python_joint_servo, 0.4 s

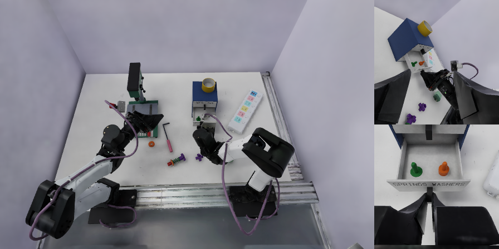R joints 51 94 28 36 50 23, 314 -112 78, 95 -5 -31, -5 -100 0, 9. L joints -23 57 17 45 16 -51, 278 105 245, 77 -63 10, -46 -45 77, 76. Camera -184 -2 954, 51 -2 -86, -3 -100 1
right.servo_j([0.887, 1.636, 0.494, 0.629, 0.868, 0.408])
right.gripper.move(0.009)
left.servo_j([-0.406, 0.997, 0.301, 0.791, 0.280, -0.899])
left.gripper.move(0.076)

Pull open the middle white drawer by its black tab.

right.servo_j([0.936, 1.591, 0.469, 0.568, 0.912, 0.458])
right.gripper.move(0.000)
